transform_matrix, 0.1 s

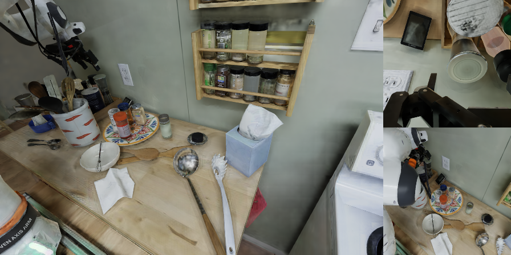R 599 376 243, 33 1 -94, -3 100 0, 88. Camera 32 -528 525, 68 43 -59, 48 -87 -8
matrix: -0.944 -0.033 0.329 0.599 -0.032 0.999 0.007 0.376 -0.329 -0.004 -0.944 0.243; gripper: 0.088

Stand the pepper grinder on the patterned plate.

matrix: -0.946 -0.028 0.323 0.602 -0.029 1.000 0.001 0.377 -0.323 -0.008 -0.946 0.239
